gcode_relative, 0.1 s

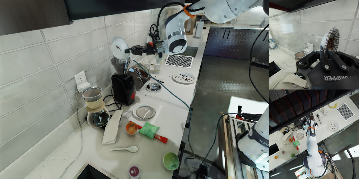R 735 -88 405, 84 54 -2, 54 -84 0, 11. Camera 348 574 640, 39 -74 -55, -90 -44 -3

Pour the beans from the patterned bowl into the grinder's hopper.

G91 G1 X0.9 Y-3.7 Z0.9 A3.0 B0.8 C0.1 S10.6
